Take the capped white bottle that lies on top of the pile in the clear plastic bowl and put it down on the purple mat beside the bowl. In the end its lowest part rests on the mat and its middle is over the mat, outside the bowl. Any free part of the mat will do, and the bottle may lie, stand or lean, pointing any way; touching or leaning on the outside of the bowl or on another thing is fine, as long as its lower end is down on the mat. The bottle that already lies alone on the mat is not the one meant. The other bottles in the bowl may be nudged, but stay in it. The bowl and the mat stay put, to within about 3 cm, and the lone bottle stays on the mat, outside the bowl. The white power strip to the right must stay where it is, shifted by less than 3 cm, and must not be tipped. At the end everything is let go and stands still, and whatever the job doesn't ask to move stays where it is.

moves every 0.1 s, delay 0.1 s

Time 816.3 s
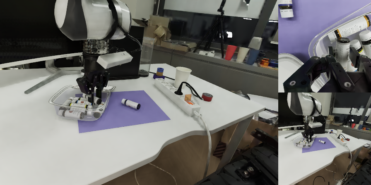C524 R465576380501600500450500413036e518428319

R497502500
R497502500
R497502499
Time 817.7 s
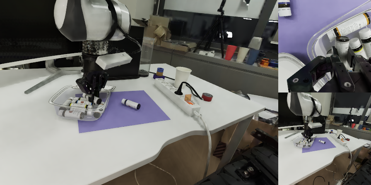C524 R463576380500600500449500414022e517428319

R501500500500500499478
hold
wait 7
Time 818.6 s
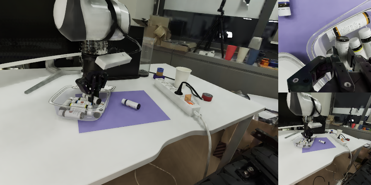C524 R463576380500600500449500414022e517428319

hold
hold
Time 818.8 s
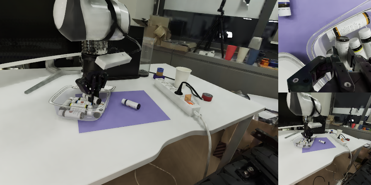C524 R463576380500600500449500414022e517428319

hold
R501489500
R501479500
R505461499
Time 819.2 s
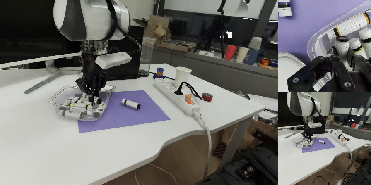C524 R464576380501600500449500414022e517428319

R509445497
R522444493
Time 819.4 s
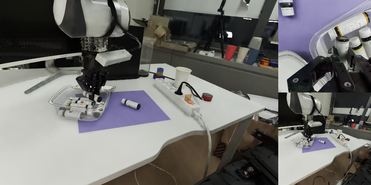C524 R464573381501600500449500414022e518426318

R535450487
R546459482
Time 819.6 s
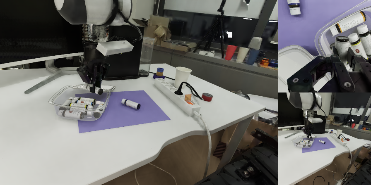C524 R465566382501600500448501414020e521422315

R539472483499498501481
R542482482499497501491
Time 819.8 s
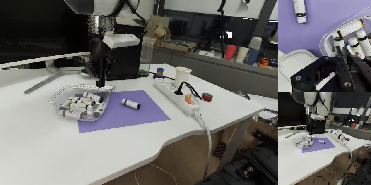C524 R471561381501600500447501415005e525418313

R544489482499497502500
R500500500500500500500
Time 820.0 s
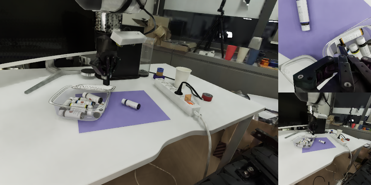C524 R476559380502600500447501415000e528415311

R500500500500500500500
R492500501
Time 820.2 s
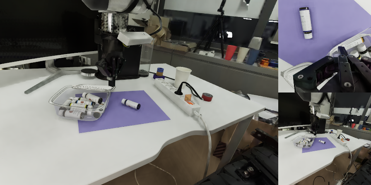C524 R479559379503600499447501415000e529414310

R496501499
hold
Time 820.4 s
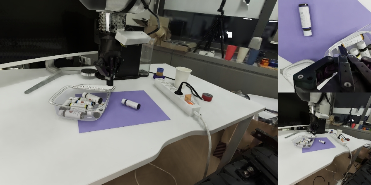C524 R478559379503600499447501415000e529415311

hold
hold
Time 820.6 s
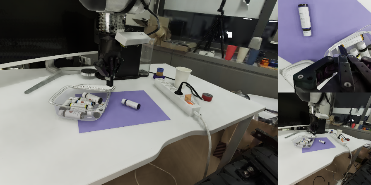C524 R478559379503600499447501415000e529415311

hold
R491499500502497500534
R483500499504494499534
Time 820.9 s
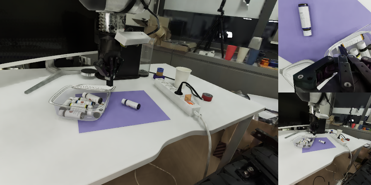C524 R478559379503600499447501415001e529415311

R476501499505493499531
R473502498506493499522
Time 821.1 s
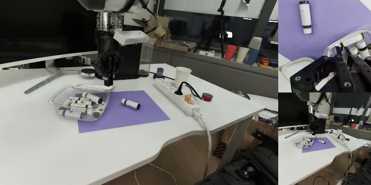C524 R476558379504600501450503413015e528415310

R475503500506494500514
R480503503505494500505
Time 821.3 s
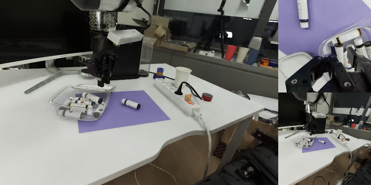C524 R472558378505600503453505412031e526415310

R485503504504496501500
R488503505504496501500
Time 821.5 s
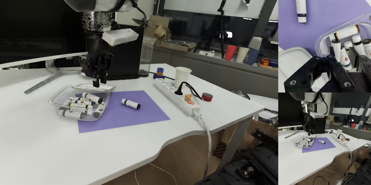C524 R469559378505600505456507410034e525416309

R489502505504497501500
R488502504504497501500
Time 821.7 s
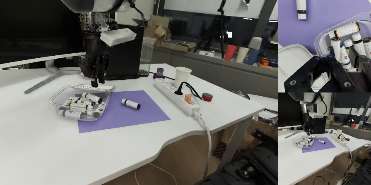C524 R468559378506600506458508410034e524417309

R487502503504497501500
R488502503504497501500
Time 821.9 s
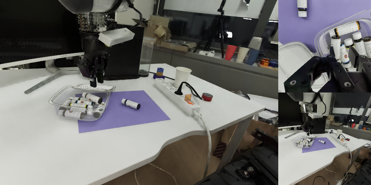C524 R467559378506600508459509409034e523417309

R491502503503498501500
R494502503503499502500
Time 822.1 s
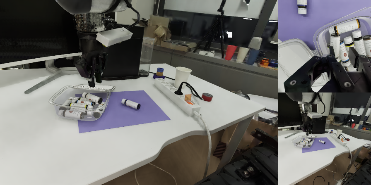C524 R465559378506599509460511409034e523417309

R496502503
R497501503
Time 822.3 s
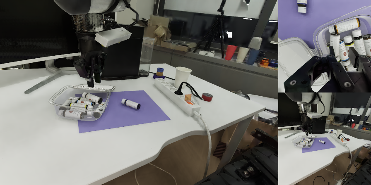C524 R465559378506599509461511409034e522417309

R497501502
R498501501
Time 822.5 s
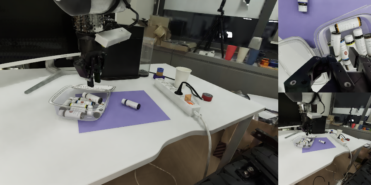C524 R464559379506599510461512409034e522418309

hold
hold
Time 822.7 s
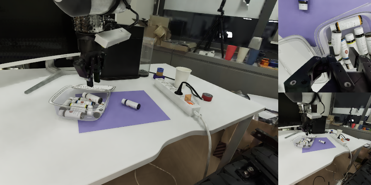C524 R464559379505599511461512409034e522418309

R501500498
R501500498
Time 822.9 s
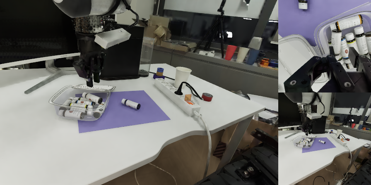C524 R464560379505599511461512409034e522418309

hold
hold
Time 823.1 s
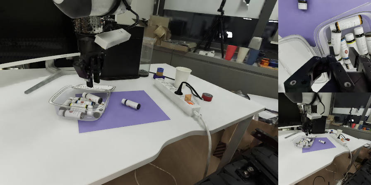C524 R464560379504599511461512409034e522418309

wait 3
R501506501
R501514502500499499500
R501525503
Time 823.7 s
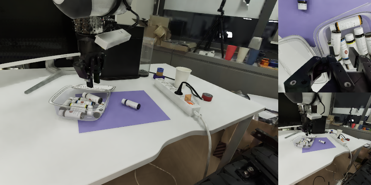C524 R464560379505599511461512409034e522418309

R500532504
R499534505501499499500
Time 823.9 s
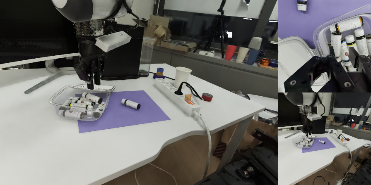C524 R464563379505599511461512409034e521419310

R498526506
R497522507
